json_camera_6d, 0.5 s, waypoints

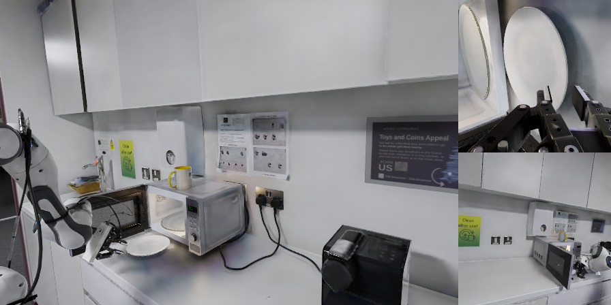R -447 399 1102, 56 48 68, -38 87 -31, 30. Camera 580, -4 -99 -14
{"arm": {"position": [-0.447, 0.399, 1.102], "rotation": [0.737, 0.083, -0.671, -0.378, 0.873, -0.307], "gripper": 0.030}}

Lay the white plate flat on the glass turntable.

{"arm": {"position": [-0.438, 0.413, 1.106], "rotation": [0.736, 0.082, -0.672, -0.378, 0.874, -0.307], "gripper": 0.030}}
